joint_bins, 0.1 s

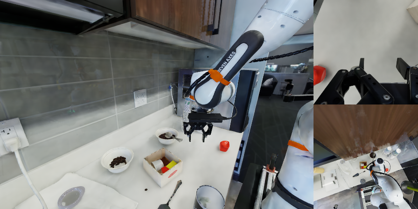R joints -1 -12 -9 -161 -4 148 44, 359 -62 110, -2 0 -100, 78 62 -2, 60. Camera 108 477 485, 67 -68 -30, -71 -70 -2

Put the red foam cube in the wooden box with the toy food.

122 128 126 127 125 129 132 180
